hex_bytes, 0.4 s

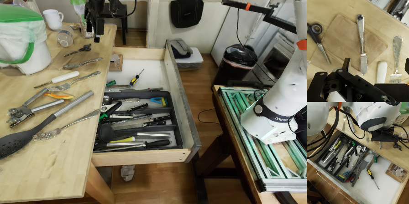R -242 322 639, -27 96 -10, 55 7 -83, 83. Camera 457, 6 75 66, 100 -7 0

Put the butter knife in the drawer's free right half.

85776D9308107C47B8000
